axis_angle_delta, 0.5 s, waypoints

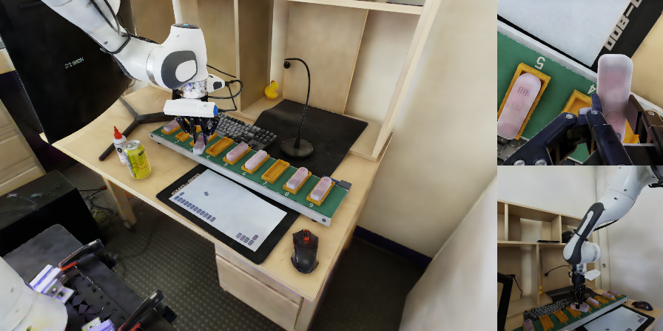R 601 99 116, 0 1 -100, -47 88 1, 30. Camera 86 -468 632, 62 45 -64, 58 -81 -1

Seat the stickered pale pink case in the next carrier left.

position: 6.2 6.4 -0.3; rotation: -0.04 0.02 -1.00 26.3; gripper: 0.0
